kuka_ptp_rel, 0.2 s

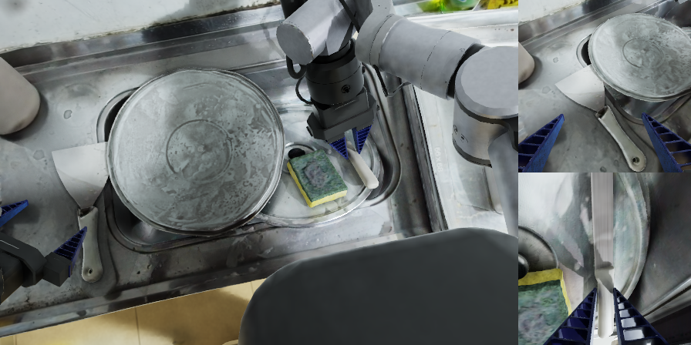R joints -89 -31 90 -50 -105 97 -63, 356 -188 102, -38 -20 -90, 20 -97 13, 23. L joints 47 68 39 -134 100 40 122, 309 319 224, 63 -44 -64, -57 -82 1, 102. Camera 140 35 844, 27 -6 -96, -20 -98 0

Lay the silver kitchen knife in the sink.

R: PTP_REL {A1 0.22, A2 1.71, A3 0.19, A4 3.47, A5 0.27, A6 0.12, A7 -1.76}
R: GRIP(0.0)
L: GRIP(103.3)
